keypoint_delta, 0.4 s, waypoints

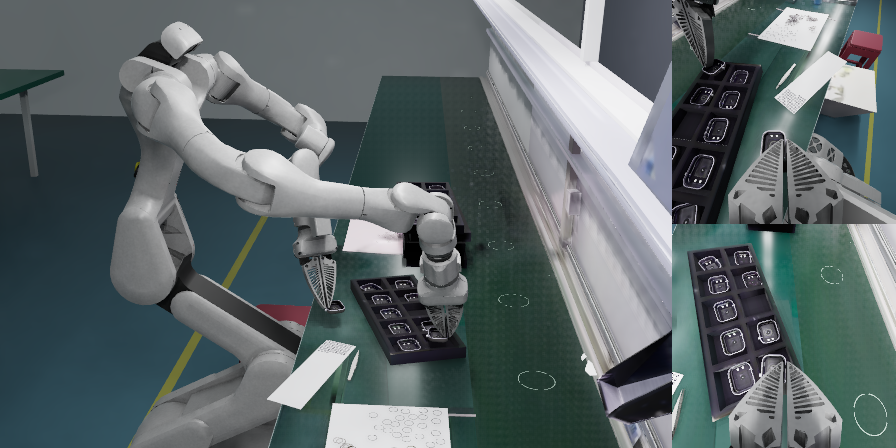R 244 816 1560, 16 92 37, 98 -10 -16, 3. L -26 817 1699, 17 87 -47, -95 1 -33, 2. Camera 870, 0 34 94, 100 0 0

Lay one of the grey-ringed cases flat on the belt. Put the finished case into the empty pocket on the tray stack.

R502496500505499500497500501 L498500500504500501496500498
